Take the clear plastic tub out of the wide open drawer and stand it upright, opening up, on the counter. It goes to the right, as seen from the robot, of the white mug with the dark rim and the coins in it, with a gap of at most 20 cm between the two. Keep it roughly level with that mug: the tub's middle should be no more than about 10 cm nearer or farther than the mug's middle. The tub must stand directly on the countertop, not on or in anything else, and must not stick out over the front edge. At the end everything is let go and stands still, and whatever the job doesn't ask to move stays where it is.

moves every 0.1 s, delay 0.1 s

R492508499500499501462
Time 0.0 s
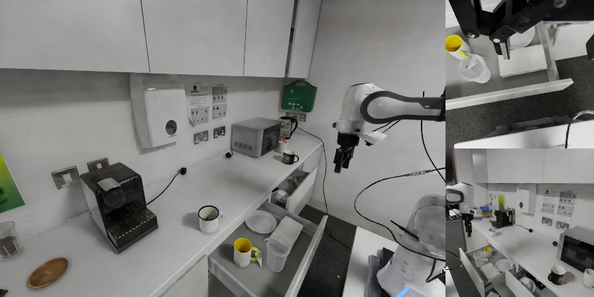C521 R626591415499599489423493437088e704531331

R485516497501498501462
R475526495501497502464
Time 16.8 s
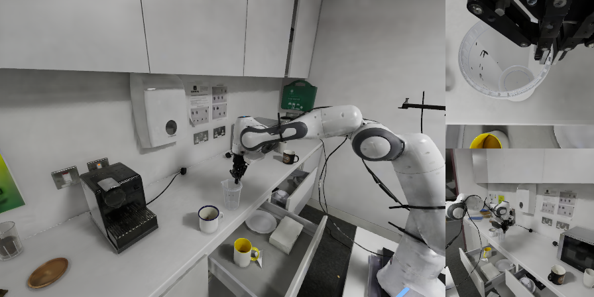C521 R522629451495599491435490425008e625545393

R500500500500500500493
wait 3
R500500500500500500540
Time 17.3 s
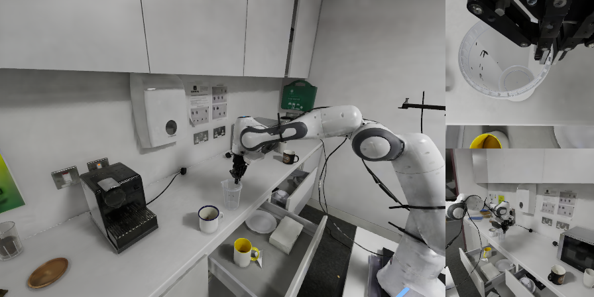C521 R521629451495599491435490425008e625545393

R500500500500500500540
R500500500500500500540
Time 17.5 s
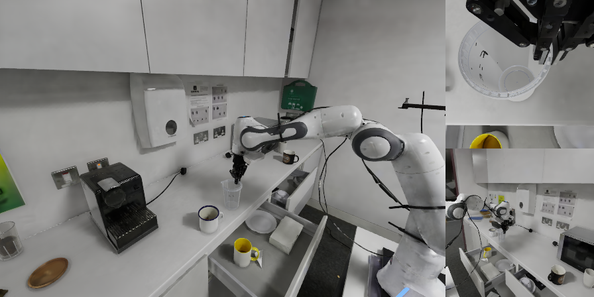C521 R521629451495599491435490425015e625545393

R500499500500500500531
R500495500500500500523
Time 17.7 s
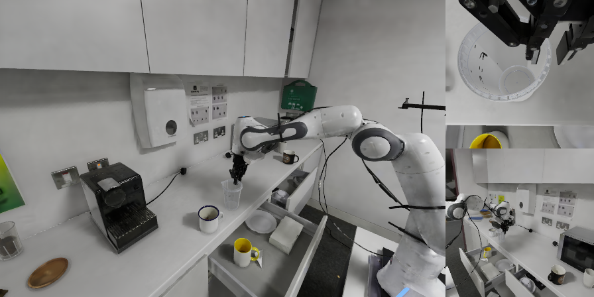C521 R521629451495599491435490425036e625545393

R501490501500500500515
R501475502500500500506
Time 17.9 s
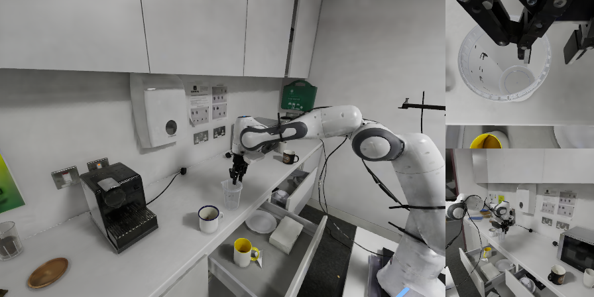C521 R521628451495599491435490425048e625545393

R502462503
R503450504
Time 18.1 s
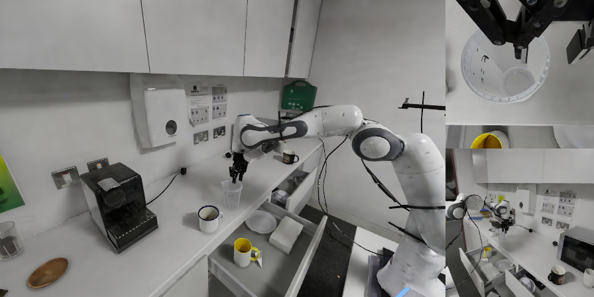C521 R521625451495599491435490425051e625545393

R504444504
R504458503
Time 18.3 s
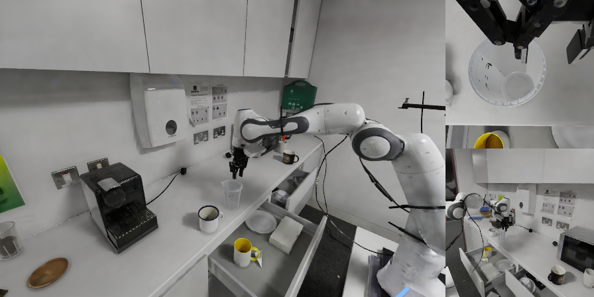C521 R522618452495599491435490425051e626545393

R503475501
R502491500
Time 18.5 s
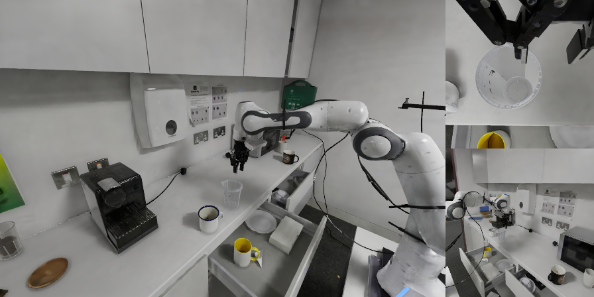C521 R522610453494599491435489425051e626544393

hold
R501501498
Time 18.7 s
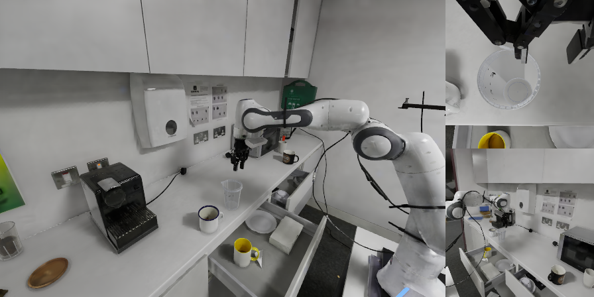C521 R522610453495599491435490425051e626544393

hold
hold
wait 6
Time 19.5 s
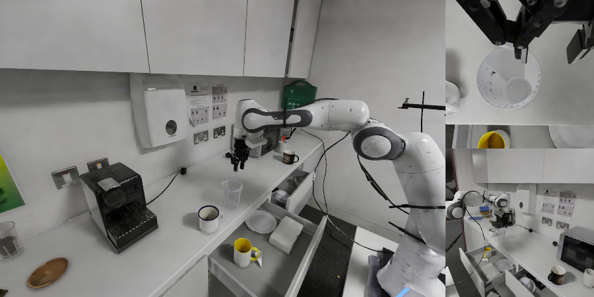C521 R522610453495599491435490425051e626544393

hold
hold
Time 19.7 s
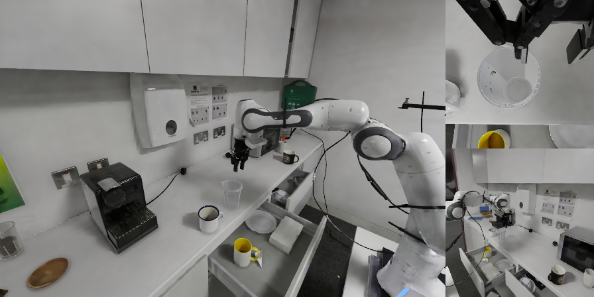C521 R522610453495599491435490425051e626544393

hold
hold
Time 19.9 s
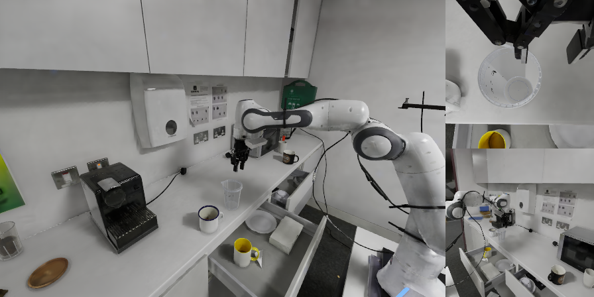C521 R522610452495599491435490425051e626544393

hold
hold
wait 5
